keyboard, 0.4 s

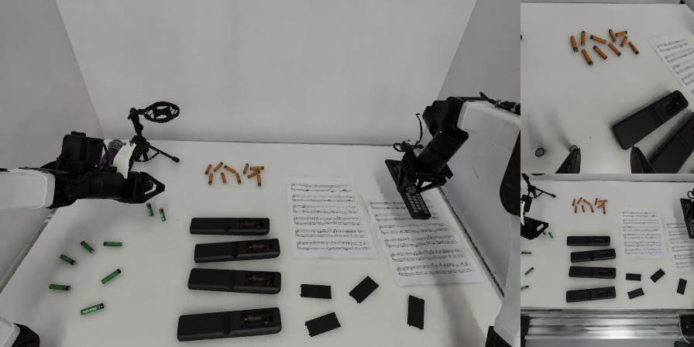R 395 565 608, -16 98 12, -99 -15 -6, 48. L -244 529 561, 56 58 59, 82 -30 -48, 41. Camera 670, 1 65 76, 100 -2 0

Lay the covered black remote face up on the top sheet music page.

R> d27 f27 w8 l5 x12 L> a27 f33 w3 i7 e3 j6 x1
